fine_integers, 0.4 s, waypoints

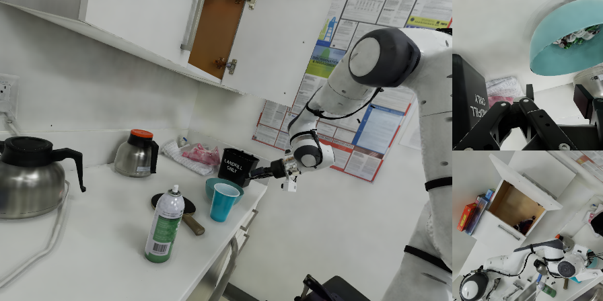R 612 -198 132, 72 30 -62, -22 95 20, 51. Camera 48 534 420, 70 -68 -22, -62 -73 30
61162,-19843,13216,-1505,22646,3532,5150

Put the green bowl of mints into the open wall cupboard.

62955,-20851,11502,-1627,22381,3435,5187
